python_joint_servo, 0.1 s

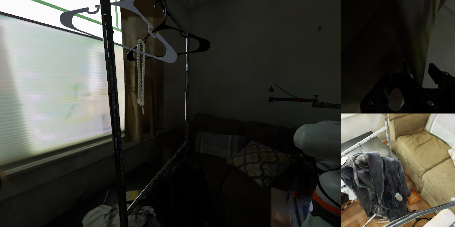R joints -91 96 -20 -45 144 113 -80, 4 -858 238, 59 -80 -4, 39 25 89, 45. Camera 198 589 824, 59 -79 -19, -80 -60 0
arm.servo_j([-1.583, 1.681, -0.348, -0.794, 2.505, 1.965, -1.389])
arm.gripper.move(0.045)

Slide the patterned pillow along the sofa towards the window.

arm.servo_j([-1.596, 1.715, -0.352, -0.724, 2.505, 1.995, -1.350])
arm.gripper.move(0.005)
